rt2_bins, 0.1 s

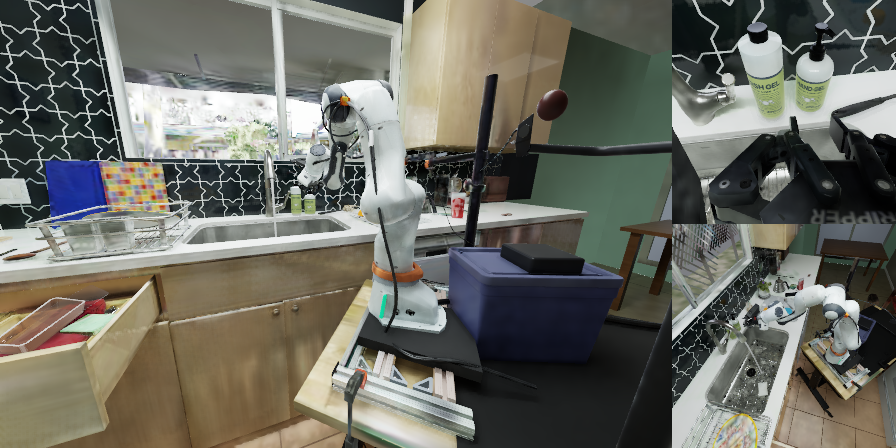R 560 -495 157, 51 -63 -58, -80 -60 -5, 40. Camera -93 631 266, 39 -90 -22, -92 -40 0

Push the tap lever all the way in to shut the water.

0 138 131 131 125 127 138 138
